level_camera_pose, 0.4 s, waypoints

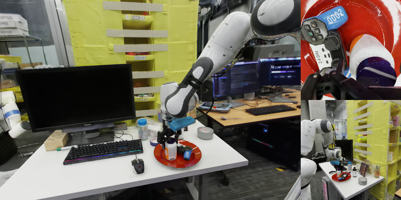R 79 449 697, 0 100 0, -82 0 -58, 88. Camera 521, -2 26 97, 100 6 0
R520612424500600500418500442088

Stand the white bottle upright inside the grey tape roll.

hold
